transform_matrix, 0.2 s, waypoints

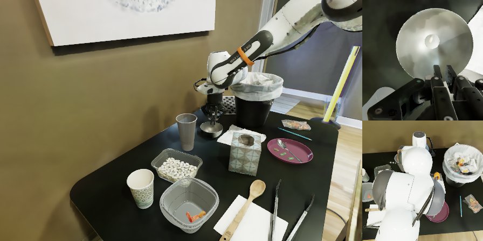R 690 -104 104, 1 3 -100, -87 -49 -2, 13. Camera 214 600 562, 63 -62 -47, -72 -70 -4
matrix: 0.489 -0.872 0.010 0.690 -0.872 -0.489 0.027 -0.104 -0.018 -0.022 -1.000 0.104; gripper: 0.013

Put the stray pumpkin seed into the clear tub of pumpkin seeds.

matrix: 0.503 -0.864 0.031 0.703 -0.865 -0.502 0.021 -0.106 -0.003 -0.037 -0.999 0.078; gripper: 0.014
